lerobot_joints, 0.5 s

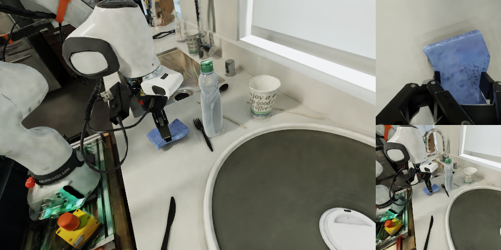R joints -30 -24 21 -168 17 145 -18, 323 -68 32, 0 2 -100, 12 99 2, 52. Camera 283 -482 415, 20 71 -67, 89 -41 -18
{"j1.pos": -30.1, "j2.pos": -23.9, "j3.pos": 21.1, "j4.pos": -167.5, "j5.pos": 16.7, "j6.pos": 145.4, "j7.pos": -18.1, "grip.pos": 60}

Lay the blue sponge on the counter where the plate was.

{"j1.pos": -31.8, "j2.pos": -21.4, "j3.pos": 22.2, "j4.pos": -168.8, "j5.pos": 14.9, "j6.pos": 149.1, "j7.pos": -15.9, "grip.pos": 40}
